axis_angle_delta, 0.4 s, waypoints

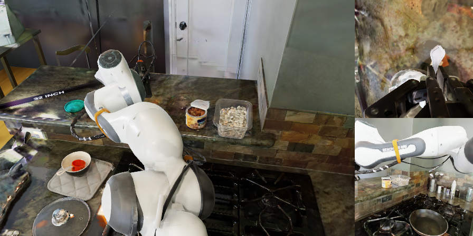R 817 359 253, 55 13 -83, -76 -33 -56, 10. Camera -46 -3 882, 78 14 -61, 18 -98 0

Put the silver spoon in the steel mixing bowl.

position: 0.8 0.8 1.6; rotation: 0.65 -0.40 -0.64 3.7; gripper: 0.0
